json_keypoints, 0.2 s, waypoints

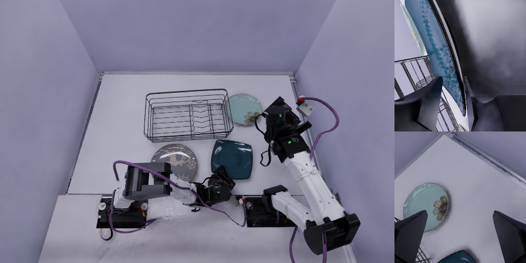R 283 -338 255, 74 -57 -35, -66 -71 -25, 89. L 150 -115 22, 67 -55 -50, -38 33 -87, 29. Camera -177 -7 962, 49 0 -87, 0 -100 0
{"right": {"points": [193.8, -269.8, 296.8, 319.1, -299.6, 268.9, 247.3, -377.0, 241.8]}, "left": {"points": [70.4, -48.7, 82.0, 140.9, -107.0, 0.5, 159.6, -123.1, 43.1]}}

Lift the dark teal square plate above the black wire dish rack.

{"right": {"points": [193.8, -269.8, 296.8, 318.0, -300.8, 268.5, 248.4, -375.8, 242.3]}, "left": {"points": [70.4, -48.7, 82.0, 141.7, -107.8, 2.4, 158.7, -122.4, 41.1]}}
